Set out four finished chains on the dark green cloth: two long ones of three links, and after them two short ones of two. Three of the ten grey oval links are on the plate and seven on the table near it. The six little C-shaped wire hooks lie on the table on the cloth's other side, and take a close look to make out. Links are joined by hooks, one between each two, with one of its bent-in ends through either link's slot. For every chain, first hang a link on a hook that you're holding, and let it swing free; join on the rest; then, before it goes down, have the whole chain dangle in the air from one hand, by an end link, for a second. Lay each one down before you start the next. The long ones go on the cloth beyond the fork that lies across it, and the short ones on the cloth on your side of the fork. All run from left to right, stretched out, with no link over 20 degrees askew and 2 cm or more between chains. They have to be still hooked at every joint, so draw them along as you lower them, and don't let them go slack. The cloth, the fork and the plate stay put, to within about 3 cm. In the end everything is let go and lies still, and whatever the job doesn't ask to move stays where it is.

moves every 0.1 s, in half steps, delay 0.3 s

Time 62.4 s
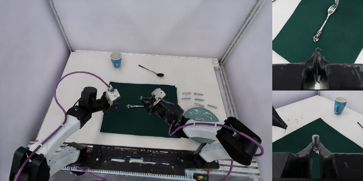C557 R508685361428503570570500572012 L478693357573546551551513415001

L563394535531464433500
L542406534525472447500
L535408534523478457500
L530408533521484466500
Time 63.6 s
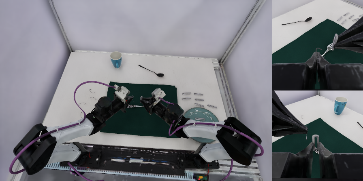C557 R508685361428503570570500572012 L497686364569515571572502431001

L526420512516500479500
L521422508516500479500
L520424507516500479500
L518424506514500481500
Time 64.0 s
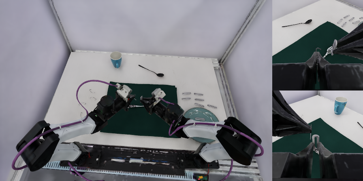C557 R508685361428503570570500572012 L499684366568513572572502431001

L518424506514500481500
L516432505513500482500
L509450502510500487500
L503474500505500494500
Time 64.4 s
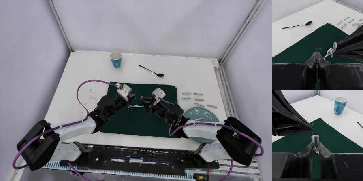C557 R508685361428503570570500572012 L501681366568510572573501431001

L498490499
L498494499
L498496499
hold
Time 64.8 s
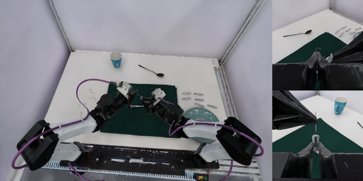C557 R508685361428503570570500572012 L502676367569503573573500431001

hold
L498506499
L498508499
L498508499
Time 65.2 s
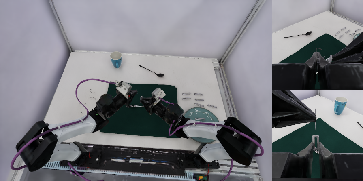C557 R508685361428503570570500572012 L502674367569502573573500431001

L498508499
L498508499
L498508499
L500506500
L500506500
L500504500
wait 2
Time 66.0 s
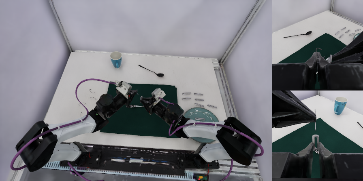C557 R508685361428503570570500572012 L502674367569502573573500431001

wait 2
R496494505
R492486507
R489478512
R486472515
R488472513
R488484513
R486496512
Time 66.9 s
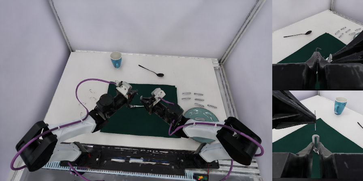C557 R508684361428503570570500572012 L502675367569503573573500431001

R488496513
R484500515
R482502517
R484500515
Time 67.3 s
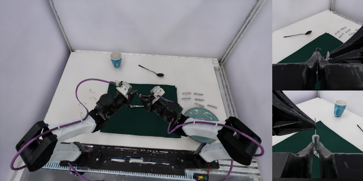C557 R507682362428502570570500572012 L502675367569503573573500431001

R488496513
R491490508
R493486510
R493486510
